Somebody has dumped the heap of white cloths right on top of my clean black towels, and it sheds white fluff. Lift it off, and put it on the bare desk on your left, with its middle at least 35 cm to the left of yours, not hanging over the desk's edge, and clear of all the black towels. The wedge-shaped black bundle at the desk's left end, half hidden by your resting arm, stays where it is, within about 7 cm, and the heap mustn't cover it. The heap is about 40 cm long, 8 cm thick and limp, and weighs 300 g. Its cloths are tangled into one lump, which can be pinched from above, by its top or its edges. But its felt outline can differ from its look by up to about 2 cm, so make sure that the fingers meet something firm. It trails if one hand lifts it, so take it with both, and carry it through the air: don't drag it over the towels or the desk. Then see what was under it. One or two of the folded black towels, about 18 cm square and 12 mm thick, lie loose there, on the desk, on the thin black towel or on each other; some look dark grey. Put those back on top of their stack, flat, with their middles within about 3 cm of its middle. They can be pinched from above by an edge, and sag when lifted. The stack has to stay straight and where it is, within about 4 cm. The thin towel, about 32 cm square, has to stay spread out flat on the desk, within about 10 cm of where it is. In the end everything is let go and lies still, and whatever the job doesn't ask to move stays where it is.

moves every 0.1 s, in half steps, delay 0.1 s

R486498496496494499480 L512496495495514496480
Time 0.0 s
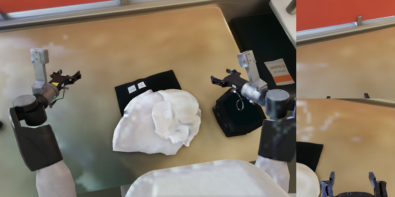C566 R577674353465559573590499544070e594664232 L420668354509556582599501488071e437658227

R471496492494488498480 L521492491490530491480
R465490492492484498488 L515488490488534492488
R465490492492484498500 L513490489487532494500
R465490492492484498500 L520490489485534494500
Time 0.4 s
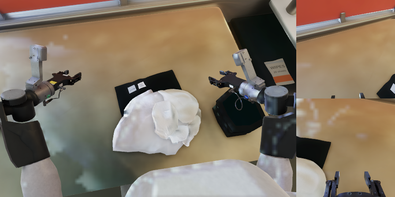C566 R571673351459563566585501552051e598663234 L426667351532561572593492465051e428652229

R463494490492484498500 L522492487485534494500
R461494490492482498500 L526492486485532494500
R460496487490480497500 L534494482483532493500
R459496483489478495500 L544494477483532495500e454440523
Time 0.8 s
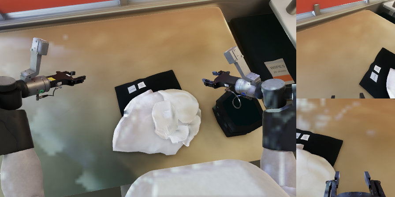C566 R563672348452568555578504563051e604660240 L434666347552566553581481444051e418642234

R458498480489476495500 L552496470483532495500e457442520
R464502480490478497500 L551508464483526502500
R470506479490480497500 L556510468487518501500
R472506480490480497500e539470525 L561508467489514501500
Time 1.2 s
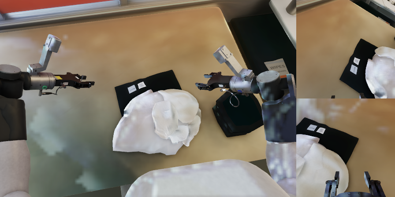C566 R555673343446573541567508574051e611656246 L446667340562570535569472433051e413635236

R478506482492482498500e542468522 L561512465493508502500e486492484
R488512482493486494500 L564516463497504503500e485496473
R487512480493486496500 L555522459496502507500
R487512478492486498500 L559520460496500505500
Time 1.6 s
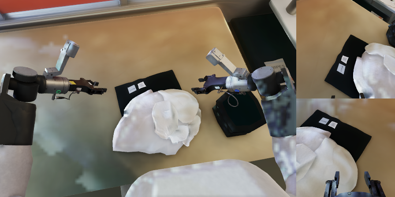C566 R551675339443576532559511580051e616651249 L457669335562572531567471432051e412635234

R491512481494486498500e530472510 L562518463498498506500
R491512481494486498500e532470511 L564518462501496504500e510524472
R499516481495488496500 L564518462501496504500e514526471
R493514479494488498500 L559522460498496506500
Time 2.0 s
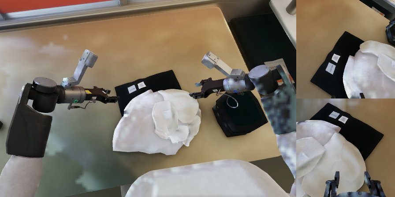C566 R549678334441578521550515585051e621646251 L470674326557576532571474435051e414641228

R491514479494488498500 L564518463501496504500
R491514481494488498500e525470515 L564518463501496504500
R491512481494488498500e528466518 L560516462501496504500
R500514485495490495500 L545520465500496508500
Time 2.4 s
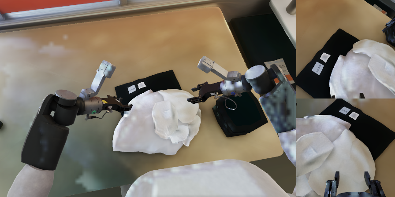C566 R547681330440579512542518589051e624643253 L482678320553577535575477438051e416644224

R497508489497492497500 L536514473
R496506491498494499500 L529510479499500504500
R498504493498494499500e514478510 L525508484e496496501
R498504493e515476512 L523506485499500502500
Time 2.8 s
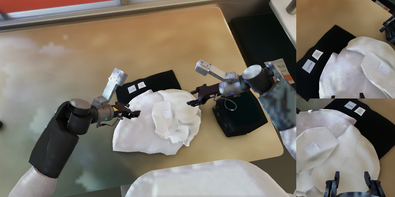C566 R545682327439579507538521590051e626640255 L489680315550579535576478439051e415643223

R503504497499496496500 L515504490501498502500
R499504496 L515504490
R499502498 L515504492e490488506
R499502498498498499500 L512502493499498502500e487484511
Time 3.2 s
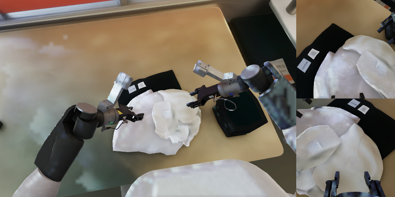C566 R546683327440580506536521591051e628637256 L492681313550579536577478440051e416644223

R499502496e511482507 L506502493
R501502498500498500500e512480508 L512502493
R504502499 L509502496
L505500497e487484509
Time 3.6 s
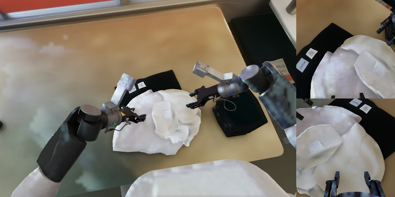C566 R546683326440580504535521591051e629635257 L493682312548580537578480441051e414642224

Le485482508
L493500502
hold
hold
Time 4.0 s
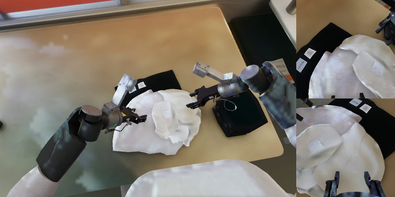C566 R546683326440580504535521591051e629635257 L494682312548580536578480441051e413641224

hold
hold
R498504501 L503502503
R496506501 L507506504
R496508501500502500500 L511508507500502500500e490482520
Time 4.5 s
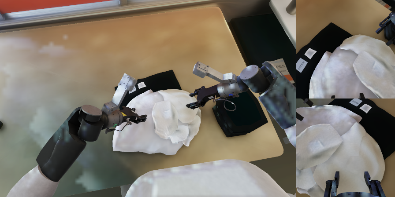C566 R545684326440580504535521591051e629635257 L494682312548580536578480441051e413640225

R498510501 L510508509e485474525
R496510499498504499500 L502508509501504504500
R496510499 L504508507
R496510499 L508508508
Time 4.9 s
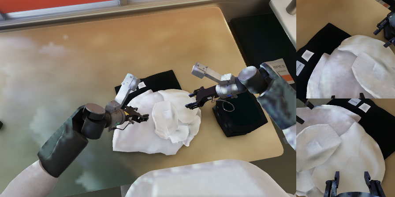C566 R545685326441580505537521590051e628636257 L496684314548580535577481439051e411637229

R498512499500502500500e503498497 L511510507501502498500e490480520
R498512499e503498497 L509508506e485472523
R501514498 L498512506499502504500
R500514500500502500500 L503512505
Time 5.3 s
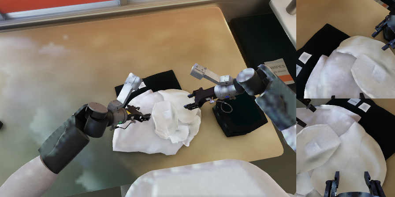C566 R544687326441580506538521590051e628636257 L498686315549580535576480438051e411635232

R498516499 L505512505
R499516498 L503512503e493484511
R500516500 L504512501e491480512
R501516498 L496516501499502502500
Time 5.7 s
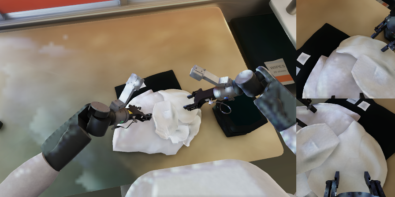C566 R544689326441580507538521590051e628637256 L499687315550580535575480438051e410634233

R499516498 L496518501
R500500500 L500500500
R500500500 L500500500500500500500
hold
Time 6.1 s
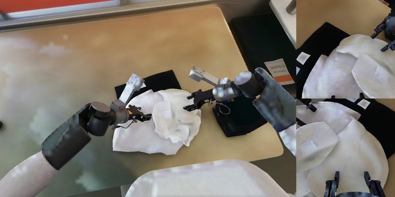C566 R544691326441580507538521590051e627638256 L499688316550580534575480437051e410633234

hold
R500506500 L499510498
R500512500 L499516498
R500512500 L499514498
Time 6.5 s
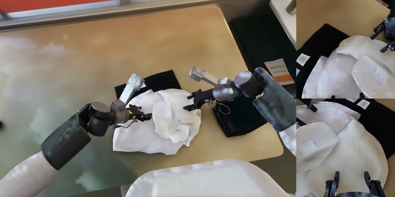C566 R544691326441580507538521590051e627638256 L499688316550579535575480437051e410633234

R501508498 L497510497
R501504498 L497508497
R501504498 L497508497
L497508497
L497508497
L499506498
L499506498
L499506498
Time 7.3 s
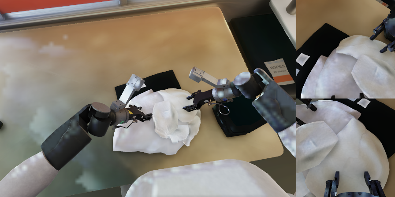C566 R544692326441580506538521590051e627638256 L500689316551579535575480437051e410633234

R500502500500500500460 L497508497499500502460
R498508501500500500460 L497512497499500502460
R498510499500500500461 L497514495498500501461
R499510498500500500480 L500514494496500501480
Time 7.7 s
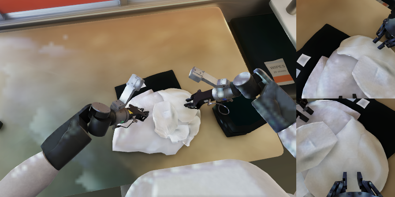C566 R544693327441580508539520590009e627638256 L499690317550579536575481437010e410633234

R497508495499498502491 L502512492498500499491
R497508495498498501491 L502512494498500499491e495490505
R497506495498500499492 L502508492498502499491e495490505
R497504495 L500504494
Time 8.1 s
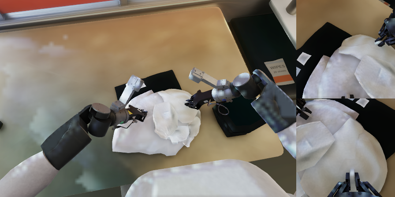C566 R544694327441580507539520590009e627639256 L499691317550579535575481437010e410632234

R495502495 L500504492
R497502495 L500504494
R497502495 L502504494
R497504497 L502504494
R500500500 L500500500500500500491
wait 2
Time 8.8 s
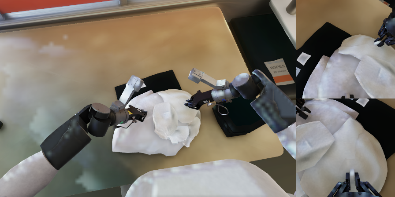C566 R544694327441580507539520590009e627639255 L499691317550579535575481437010e409631234

hold
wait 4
R498450499505500505491 L502452501505500497491
R496402499508500510491 L502402501510500492491
R497374503510500515491 L507374506518500488491
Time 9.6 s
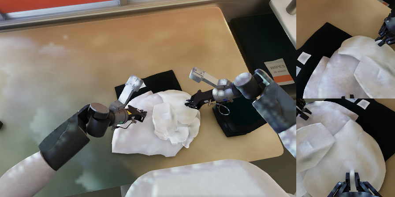C566 R544686326439578509539520590009e628637255 L498683316551578537575480437010e407629233

R497372503512500516491 L509374506520500489491
R499374504514500518491 L505380505522500487491
R498372501513498520491 L505382505524502488491
R496402499510498515491 L508410500518502488491
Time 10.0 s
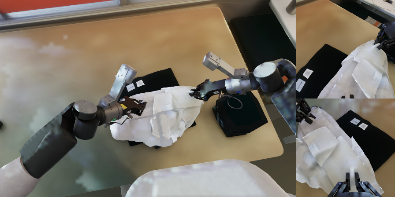C566 R543664327431571514537518591009e632634253 L498662317556569546574484435010e404625230

R496428499509498513491 L509434498513502489491
R495460496504498507491 L507464498508502494491
R495480496 L509482498
R495490496 L509492498
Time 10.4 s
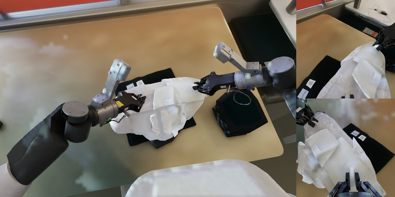C566 R543653327427566517536516592010e633632252 L498652317559563551573485434010e402621227

R495490496 L509492498
R495490496 L509490496
R495490496 L509490498
R495490496 L509492498
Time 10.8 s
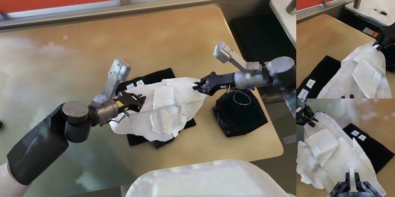C566 R543653327427566517536516592010e633633252 L498652317559563551573486433010e401621227

R495490496 L509492498
R495490496 L509492498
R466488497503496505491 L479488494501500498491
R436484497502494507491 L450486493501498498491
R421480495502492507491 L434486492501496498491
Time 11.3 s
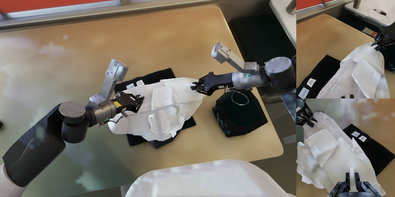C566 R538653327426565517535516592010e630635254 L493652316559563551574485434010e400617223

R420478497504492507491 L434486492502496499491
R420478497506492508491 L432488492502494501491
R422480497504494507491e464514540 L432488492
R422480497504494507491e464510540 L432488490501496498491
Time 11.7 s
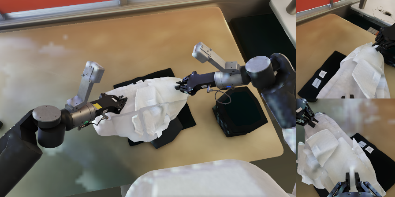C566 R523652327424563516532516594010e622640262 L478650315557563553576485436010e396606211

R422480495505492505491 L432492492
R422482495503492505491 L432494490500496500491
R422480497502492507491 L430492489500494500491
R422482497502494507491 L430492489
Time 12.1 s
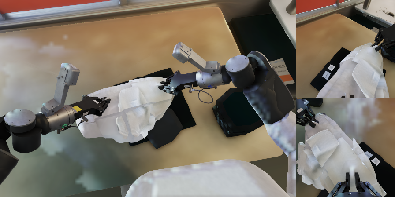C566 R510651327422561513528515595010e615642268 L466649313556562555577485438010e395596203

R422482495503494505491 L430494489500496500491
R422482495505494505491e456502534 L430496489500494500491
R422482495504494507491e456500534 L431496487
R425484494503494505491 L433496486500496500491
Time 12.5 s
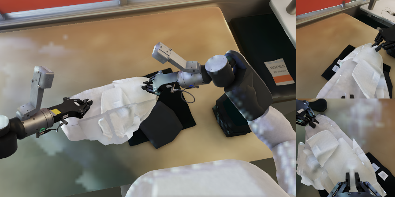C566 R494650326420559511524514596010e603645275 L449648310554562556579485441010e397584196

R423482494503494505491 L431496487500494500491e513454481
R423482494503494505491 L429496485e512458485
R425484494503494505491 L431498485500496500491
R425486494503494505491 L431500485500494500491
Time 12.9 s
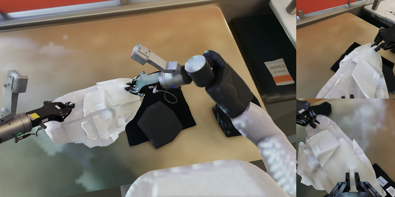C566 R479650324419558509521514597010e592646279 L435647308553562558581485443010e400577192

R424486492503494505491e451488526 L430500483500494500491
R424484492503494505491e453486527 L432498484
R425486492503494503491 L432498484500494500491
R426486490501494504491 L432500482500494500491
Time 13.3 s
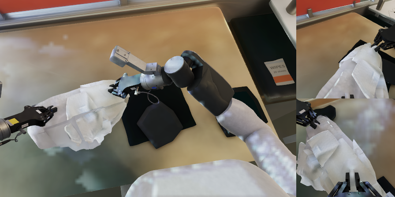C566 R464650322418557506517514598010e582645283 L421647304550562560583485446010e401574190

R426488488501494504491 L433500480500494500491
R426488488 L432502482
R426488488501496502491 L433502480500496500491e500510492
R426488488501494502491e453472520 L433502480500494500491e498512491
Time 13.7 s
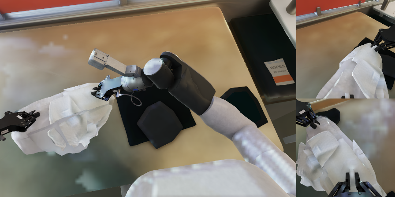C566 R450650319417556503513515598010e571643285 L407648299549563561584485449010e402573190

R428492491e455468521 L434502482
R428494491504496501491 L434506482500496500491
R428496489501494502491 L434508482499494502491
R436512491 L444526485498496501491
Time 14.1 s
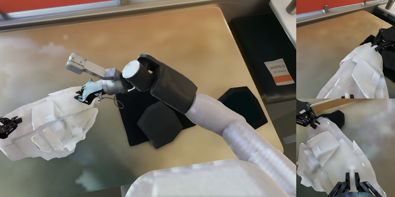C566 R435651316417556501510514598010e561639287 L393649295546563563586485452010e401575190

R444532493501496502491 L452544487493496502491
R452540493e474482505 L458548487491496502491
R471548498e490490506 L475554491489498501491
R488556505 L490566497487500503491
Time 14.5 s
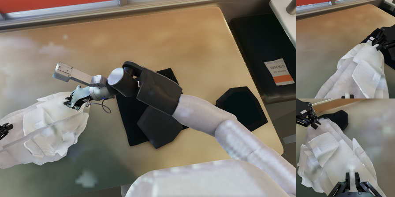C566 R426661314417555499508514599010e555638287 L384658292543568560588484455010e399579193

R496564507 L498568501487500503491
R498568506 L498566501489500503491
R500568506 L502566501489500503491
R500560506 L504560501489500503491
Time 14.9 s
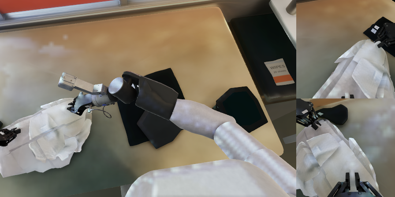C566 R425675314417555499508514599010e555640285 L384673292541574553588482456010e397585196

R502540507 L501540502493500502491
R500530506 L501532502493500502491
R500528506e500494506 L500532500493500502491
R502528507e500492508 L502530501
